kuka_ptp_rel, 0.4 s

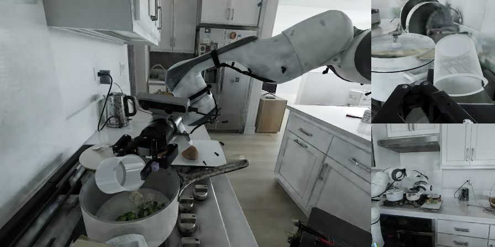R joints 8 24 11 -101 76 91 54, 496 430 196, -42 90 -12, 91 42 1, 63. Camera 225 584 408, 61 -71 -35, -75 -66 5

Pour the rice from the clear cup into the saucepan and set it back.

PTP_REL {A1 1.37, A2 -5.61, A3 -2.94, A4 4.13, A5 -14.00, A6 3.23, A7 9.50}
GRIP(62.0)
